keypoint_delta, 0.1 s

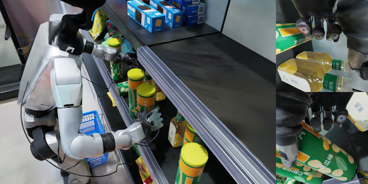R 35 592 592, -34 43 84, -93 0 -37, 65, tips -13 -53 142, -12 -146 139, 8 -81 91, 21 -85 88, 33 -90 77. L 15 534 868, 51 13 -85, 74 46 50, 65, tips -45 74 111, -37 164 107, -15 99 72, 1 101 74, 16 98 65. Camera 710, 0 63 78, 100 0 0

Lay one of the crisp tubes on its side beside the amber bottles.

R498501502476502489523502507t502496501i502505501
